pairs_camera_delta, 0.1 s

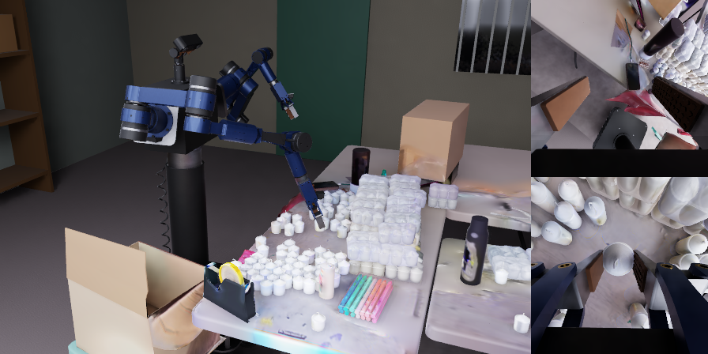R 191 159 1775, 37 85 37, 17 34 -93, 34. L 137 -278 2366, 52 85 11, 16 3 -99, 75. Camera 847, 0 -94 -34

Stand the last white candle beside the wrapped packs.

R: position x=+3 y=-9 z=+4 rotation rx=-0.1 ry=-0.1 rz=+0.1 grip=-8
